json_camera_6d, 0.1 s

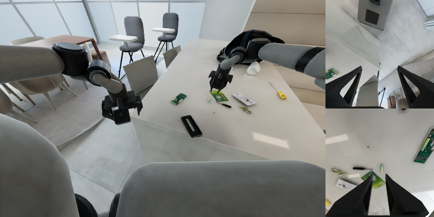R 284 -97 598, -1 71 70, -85 -37 37, 30. L -145 29 441, 1 71 70, -95 24 -22, 89. Base. Camera 459, 0 -71 -71
{"right": {"position": [0.284, -0.097, 0.598], "rotation": [-0.520, 0.598, -0.610, -0.854, -0.369, 0.366], "gripper": 0.030}, "left": {"position": [-0.145, 0.029, 0.441], "rotation": [0.324, 0.661, -0.677, -0.946, 0.236, -0.222], "gripper": 0.089}, "base": [0.000, 0.000, 0.000]}

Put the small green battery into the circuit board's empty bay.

{"right": {"position": [0.288, -0.098, 0.601], "rotation": [-0.515, 0.619, -0.594, -0.857, -0.357, 0.371], "gripper": 0.029}, "left": {"position": [-0.145, 0.029, 0.441], "rotation": [0.325, 0.660, -0.677, -0.946, 0.236, -0.223], "gripper": 0.089}, "base": [0.000, 0.000, 0.000]}
